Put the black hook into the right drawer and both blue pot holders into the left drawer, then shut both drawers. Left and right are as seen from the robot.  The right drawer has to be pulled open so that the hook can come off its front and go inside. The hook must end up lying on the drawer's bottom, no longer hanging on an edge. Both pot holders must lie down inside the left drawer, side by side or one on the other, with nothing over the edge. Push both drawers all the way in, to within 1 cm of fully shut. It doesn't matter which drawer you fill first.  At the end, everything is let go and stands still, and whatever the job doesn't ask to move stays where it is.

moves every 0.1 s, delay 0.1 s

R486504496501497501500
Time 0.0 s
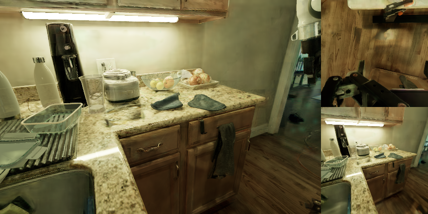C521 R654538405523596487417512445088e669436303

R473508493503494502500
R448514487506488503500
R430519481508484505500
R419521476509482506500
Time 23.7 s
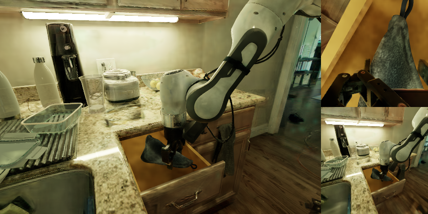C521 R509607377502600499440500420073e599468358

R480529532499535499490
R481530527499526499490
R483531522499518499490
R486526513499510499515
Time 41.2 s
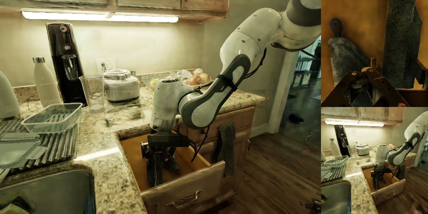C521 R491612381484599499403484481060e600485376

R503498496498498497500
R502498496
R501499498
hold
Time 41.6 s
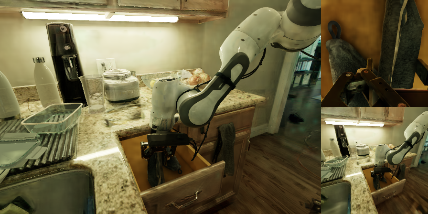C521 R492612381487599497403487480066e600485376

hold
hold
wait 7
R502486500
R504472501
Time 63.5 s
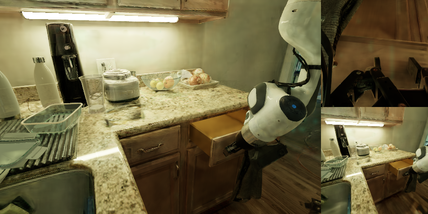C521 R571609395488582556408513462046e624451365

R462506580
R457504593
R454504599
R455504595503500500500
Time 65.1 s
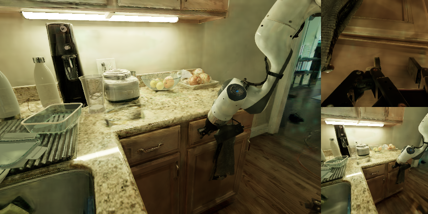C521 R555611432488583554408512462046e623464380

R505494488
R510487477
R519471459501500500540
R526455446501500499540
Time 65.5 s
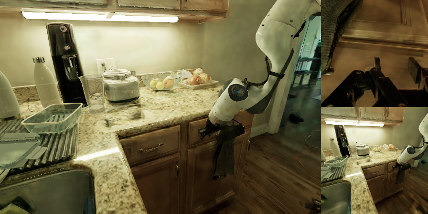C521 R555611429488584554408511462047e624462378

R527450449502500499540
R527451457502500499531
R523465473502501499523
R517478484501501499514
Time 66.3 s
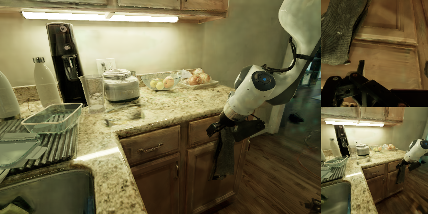C521 R562596414488582555409512461088e629447363

R502498497
R501497498
R501497499
hold
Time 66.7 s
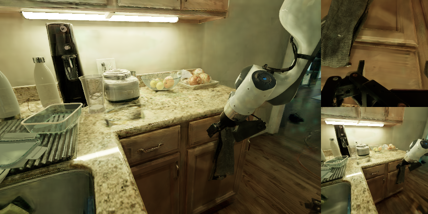C521 R563596413488583555408512462088e629447363

hold
hold
hold
hold
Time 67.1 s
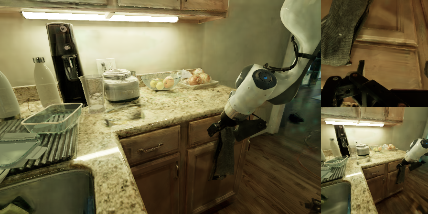C521 R563595413488583555408512462088e630446362

hold
hold
hold
hold
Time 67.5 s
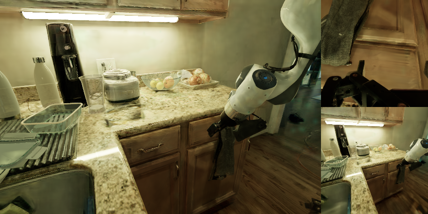C521 R563595413488583555409512462088e630446362

hold
hold
hold
hold
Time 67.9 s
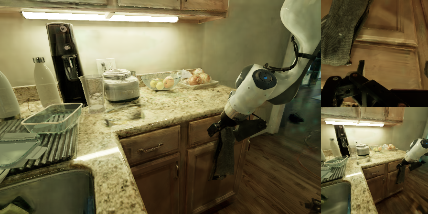C521 R563595413488583555409512461088e630446362

hold
hold
hold
hold
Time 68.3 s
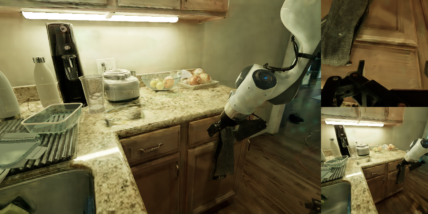C521 R563595413488583555409512462088e630446362

done
